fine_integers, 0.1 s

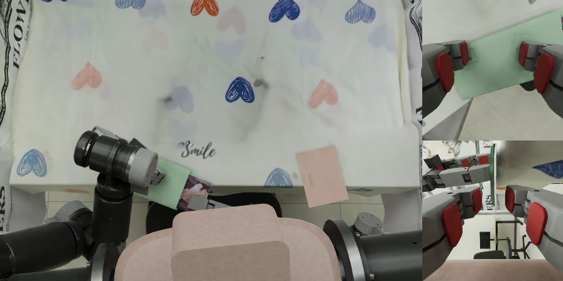R 159 55 7, 42 91 0, -1 1 -100, 44. L 270 165 22, 9 -9 -99, -75 -66 -1, 90. Camera 81 16 1173, 19 -2 -98, -11 -99 0
15940,5462,728,-15369,3470,-3245,4399,26955,16461,2163,28214,-12664,1771,8971

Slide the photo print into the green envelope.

15956,5461,739,-15374,3449,-3261,4358,26940,16450,2161,28219,-12649,1775,8932
